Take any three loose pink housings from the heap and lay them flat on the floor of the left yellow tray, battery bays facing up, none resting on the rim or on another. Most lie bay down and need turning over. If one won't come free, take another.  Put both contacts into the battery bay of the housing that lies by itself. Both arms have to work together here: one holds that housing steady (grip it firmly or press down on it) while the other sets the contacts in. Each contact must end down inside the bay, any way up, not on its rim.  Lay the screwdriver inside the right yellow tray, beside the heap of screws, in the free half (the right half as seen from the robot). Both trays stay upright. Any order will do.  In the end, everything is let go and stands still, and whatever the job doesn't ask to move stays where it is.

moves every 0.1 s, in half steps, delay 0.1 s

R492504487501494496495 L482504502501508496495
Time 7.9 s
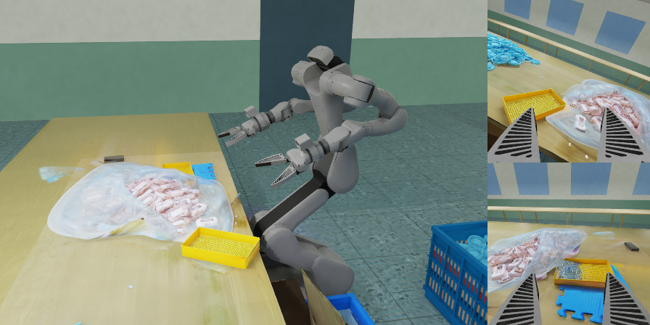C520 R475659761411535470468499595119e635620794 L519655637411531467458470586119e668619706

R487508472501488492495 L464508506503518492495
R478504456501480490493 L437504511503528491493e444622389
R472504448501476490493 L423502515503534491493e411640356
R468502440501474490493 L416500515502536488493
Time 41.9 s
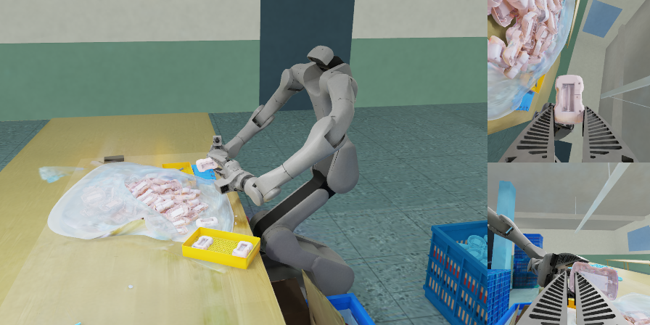C520 R475657685506478403400500494012e536648812 L470658686443497582480404482052e566597609

R505530540517494506500 L504506465494498498500
R514546515532488511500 L510514431491496495500
R517546489540486514500 L510522408474488484500
R518544473544484514500 L511526404458482474500
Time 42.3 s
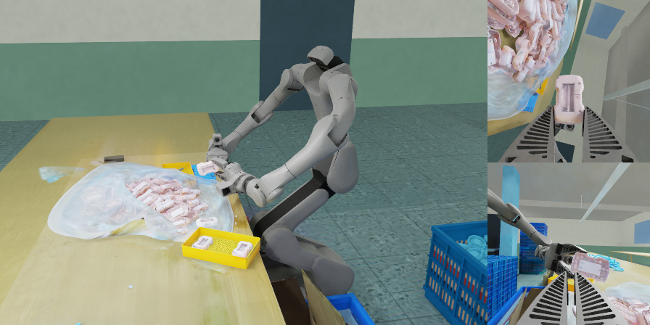C520 R477665689513496401401495487012e533643818 L473663676441508580474404491052e573592606

R520540467543484515500 L507512398450478474500
R518538468541484515500 L505508398449476476500
R518540468541484515500 L503510401451476476500
R517538466543484515500 L505512404452478474500
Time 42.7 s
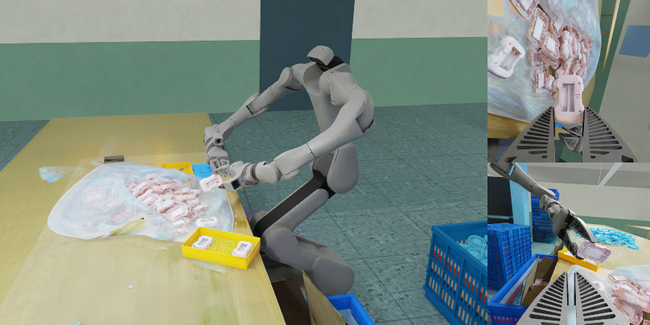C520 R482675683523528407404492474012e524636819 L476670657437548561453414519052e591578601

R517534466543484517500 L504514406452478474500
R515532463541484517500e449492448 L503514408452478474500
R518532462541484515500e448496432 L488496396447478477500
R523530459540484514500 L476480396445478480500
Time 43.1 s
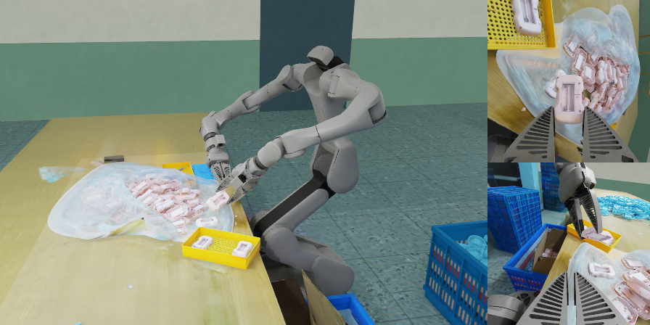C520 R485685678527558423408491461012e513632811 L480677638444577531432436537052e598570601

R525530460540482514500 L496512409449480476500
R521528459541482517500 L502524416450482474500
R517526459541484517500 L505528415451482472500
R515522459539484516500 L507530415451482472500e378456527
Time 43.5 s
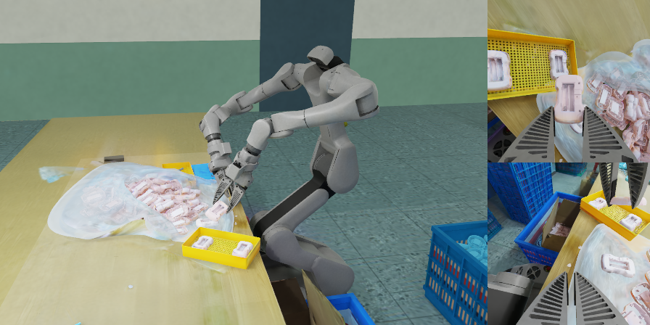C520 R490694672528580447414496449012e503628792 L481682619459591492417466543052e587564603

R512520462533486514500 L509540414451482472500e358466541
R511516464529488513500 L501532409448482473500
R507508479517492506500e477458439 L503566437463486478500
R505496487506496502500e481466481 L506600466476492485500
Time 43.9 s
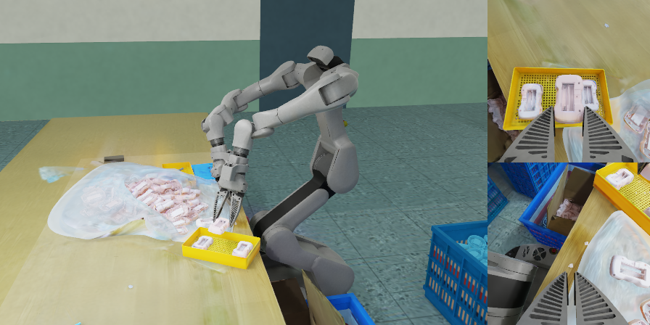C520 R493700667526591467419501441012e498622775 L483691601479589460408495538052e564562610

R491492497 L507590486488498492500
R498496499 L504566499
L502534501
R504504501 L502514501
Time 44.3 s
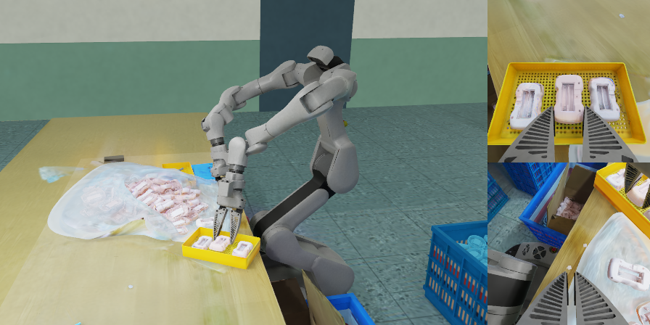C520 R492698666524591467419500441012e496619773 L484704600483588455407501537052e554568614

R504502501
hold
hold
hold
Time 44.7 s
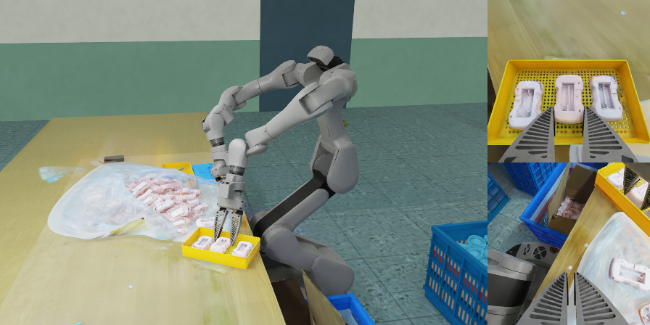C520 R492699667525591467419501441012e496619773 L484705600483588455407501537052e553569615

hold
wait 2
R505510493500502500506 L501500498500500500514
R509518486500502500506 L501500498500500500509
R517530483 L502480501
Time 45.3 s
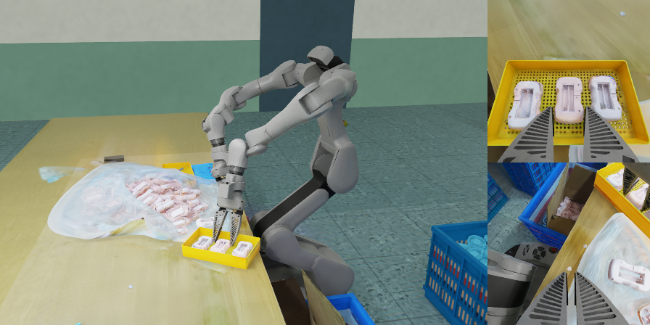C520 R493700665524591467419500441016e496620772 L484705600482587455407501537061e554568615

R517536483 L501460503e506466502
R514532486e506506489 L499434510499506502500e520448497
R508526488e503502492 L493416521501512504500
R503514491 L489436532501532509500
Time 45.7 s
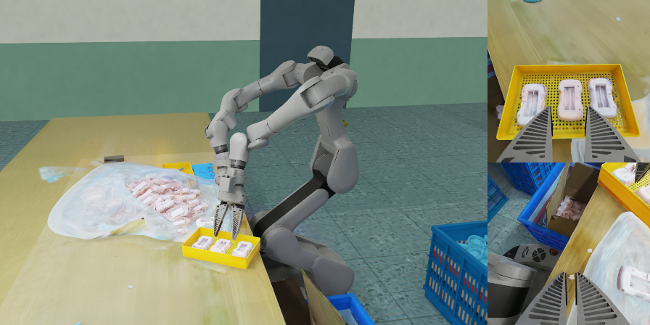C520 R496706662525591467419501442016e498621769 L484695602481587455409501541061e558562613

R500512494 L487462538500550513500
R503512497 L488482545501556515500e563468478
R503512499 L486486546503556516500e562476480
R502508501 L477482547500558517500
